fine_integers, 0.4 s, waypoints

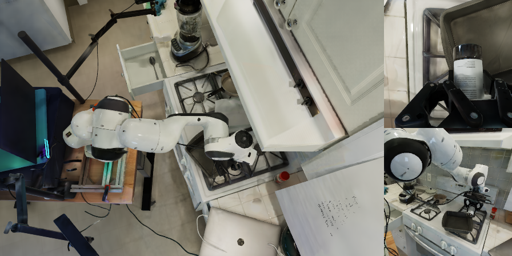R 621 -111 160, -5 1 -100, -40 91 3, 45. Camera 457 -399 1404, -1 34 -94, 100 2 0
62144,-11059,16007,6405,-30286,-315,4524

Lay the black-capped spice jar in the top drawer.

56779,5381,16130,5653,-29136,414,465
